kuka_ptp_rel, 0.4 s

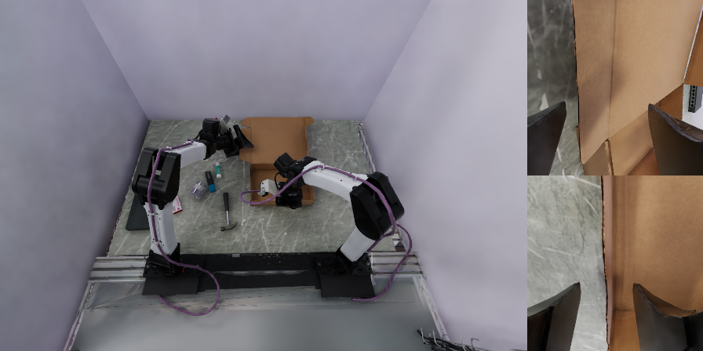R joints 37 98 63 -50 -8 -54, 237 -133 52, -1 17 -98, 100 1 -1, 50. L joints -16 119 78 3 30 -40, 475 61 96, 53 -67 -52, -11 -66 75, 79. Camera -124 5 855, 52 -3 -86, -2 -100 2

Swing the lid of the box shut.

R: PTP_REL {A1 -0.06, A2 0.22, A3 -0.08, A4 0.37, A5 0.13, A6 -0.11}
R: GRIP(7.3)
L: PTP_REL {A1 -0.09, A2 -0.26, A3 -0.16, A4 0.06, A5 -0.14, A6 -0.46}
L: GRIP(38.8)
